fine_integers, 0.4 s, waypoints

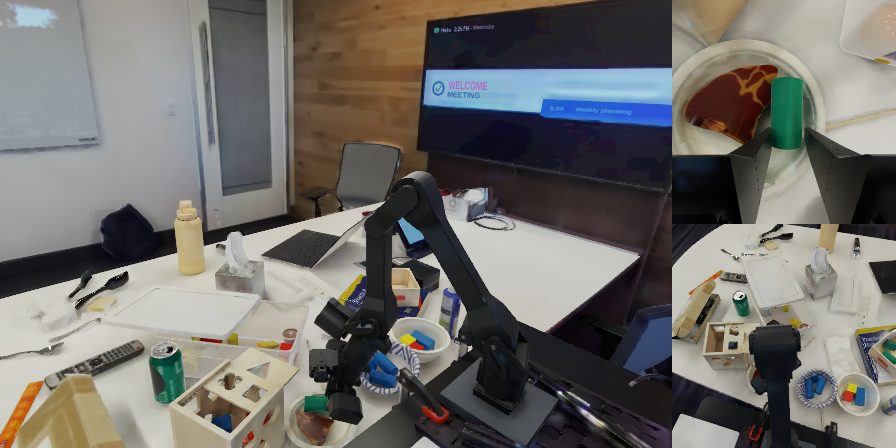R 290 112 30, 33 20 -92, 76 -63 13, 28. Camera -177 565 659, 68 -66 -34, -69 -73 3
28986,11219,2984,-27361,-13221,-6030,2760

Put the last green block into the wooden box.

27947,8718,9395,-28103,-11669,-6071,2111
